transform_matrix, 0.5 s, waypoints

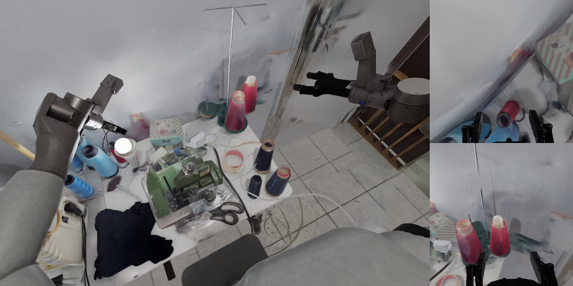R 453 -403 364, 88 30 -38, 32 -95 -1, 67. L 685 193 202, 46 -15 -88, -70 -67 -25, 69. Camera 123 65 815, 47 -23 -85, -44 -90 0
right matrix: 0.360 0.319 0.877 0.453 0.116 -0.948 0.298 -0.403 0.926 -0.005 -0.378 0.364; gripper: 0.067
left matrix: 0.552 -0.698 0.456 0.685 -0.726 -0.671 -0.149 0.193 0.410 -0.249 -0.877 0.202; gripper: 0.069

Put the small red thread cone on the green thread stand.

right matrix: 0.360 0.320 0.877 0.453 0.116 -0.948 0.298 -0.403 0.926 -0.006 -0.378 0.364; gripper: 0.068
left matrix: 0.483 -0.793 0.372 0.683 -0.809 -0.566 -0.156 0.224 0.334 -0.226 -0.915 0.156; gripper: 0.060
